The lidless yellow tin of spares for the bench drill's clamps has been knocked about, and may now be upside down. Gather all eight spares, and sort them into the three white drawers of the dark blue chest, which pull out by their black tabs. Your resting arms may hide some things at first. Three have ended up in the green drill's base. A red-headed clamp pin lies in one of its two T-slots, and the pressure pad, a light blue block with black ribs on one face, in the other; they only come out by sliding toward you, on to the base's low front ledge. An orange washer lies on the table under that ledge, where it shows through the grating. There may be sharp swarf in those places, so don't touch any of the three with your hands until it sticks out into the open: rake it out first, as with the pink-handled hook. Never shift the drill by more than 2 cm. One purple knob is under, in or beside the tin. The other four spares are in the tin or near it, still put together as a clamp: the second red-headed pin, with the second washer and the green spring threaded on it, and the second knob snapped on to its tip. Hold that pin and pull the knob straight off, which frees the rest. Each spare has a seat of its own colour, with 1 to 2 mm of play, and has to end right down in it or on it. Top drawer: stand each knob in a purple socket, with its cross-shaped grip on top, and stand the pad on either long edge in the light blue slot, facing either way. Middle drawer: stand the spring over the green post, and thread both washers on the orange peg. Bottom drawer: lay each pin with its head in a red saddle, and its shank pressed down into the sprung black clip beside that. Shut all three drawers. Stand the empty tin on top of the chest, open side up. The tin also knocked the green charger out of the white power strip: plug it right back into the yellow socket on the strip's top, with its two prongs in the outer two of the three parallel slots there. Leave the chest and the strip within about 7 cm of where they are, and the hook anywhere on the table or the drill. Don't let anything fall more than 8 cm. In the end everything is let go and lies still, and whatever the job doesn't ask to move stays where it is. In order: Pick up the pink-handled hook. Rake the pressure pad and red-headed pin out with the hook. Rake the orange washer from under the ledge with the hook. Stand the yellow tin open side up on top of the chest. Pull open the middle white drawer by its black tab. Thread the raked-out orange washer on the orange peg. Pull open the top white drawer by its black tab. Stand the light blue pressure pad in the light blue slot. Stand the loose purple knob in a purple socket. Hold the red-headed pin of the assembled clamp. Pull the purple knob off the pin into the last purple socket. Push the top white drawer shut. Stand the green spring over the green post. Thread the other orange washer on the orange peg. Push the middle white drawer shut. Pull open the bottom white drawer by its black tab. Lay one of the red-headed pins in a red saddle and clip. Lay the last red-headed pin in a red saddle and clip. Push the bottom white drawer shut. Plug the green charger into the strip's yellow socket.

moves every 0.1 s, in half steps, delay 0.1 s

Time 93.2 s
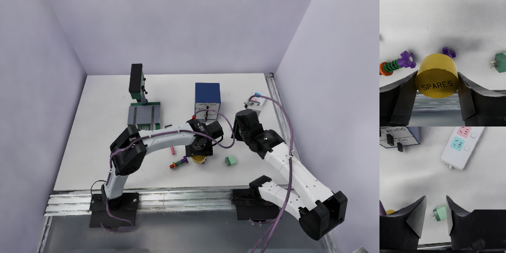C559 R553691368497570572599513492037 L511716348509594532600490502064

R436488488470484540507 L491432561538500462490
R430482489469482543507 L493432561541500458490
R417472496469482550511 L479426560545500454490
R409466501468480553507 L477404568549498449490
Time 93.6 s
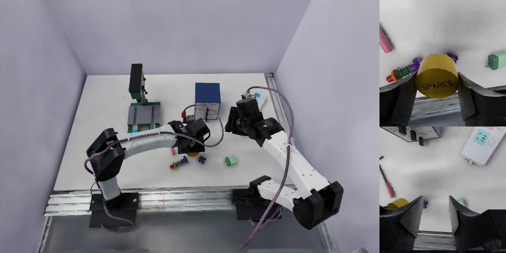C559 R544687369481575563596529495045 L505713351520589542598478500064

R406470496467480556511 L486390577555500443490
R407468495465480557507 L488392576555500443490
R407470495465478557511 L486398572554500446490
R407468495466478558506 L487396570553502444490
